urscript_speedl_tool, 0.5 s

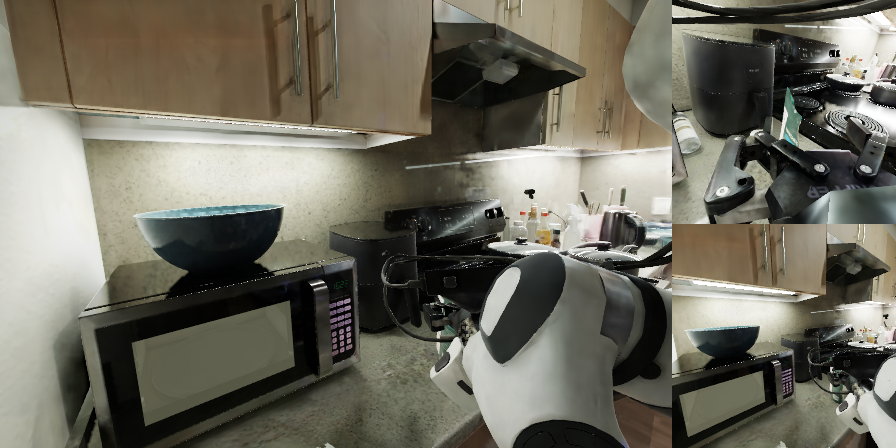R 233 230 494, 23 9 97, 97 -10 -22, 89. Camera 446, -1 14 99, 100 4 0

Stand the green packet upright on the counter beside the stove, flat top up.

speedl(in_tool([0.000, -0.001, -0.001, 0.00, 0.00, 0.00]), a=5)
rq_move(0)
